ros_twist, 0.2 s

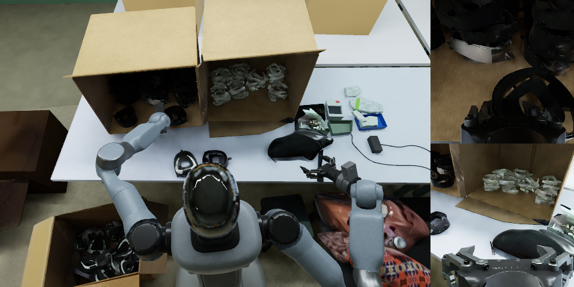R 306 -451 259, 76 30 -57, 38 -92 3, 103. L 792 213 58, 67 0 -74, -1 -100 0, 51. Camera -189 -1 1303, 52 -4 -85, -11 -99 -2

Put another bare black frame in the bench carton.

right_twist: {linear: {x: 0.000, y: 0.000, z: 0.000}, angular: {x: 0.00, y: 0.00, z: 0.00}}
right_gripper: {position: 0.103}
left_twist: {linear: {x: 0.073, y: -0.019, z: -0.041}, angular: {x: 0.01, y: 0.01, z: 0.07}}
left_gripper: {position: 0.031}
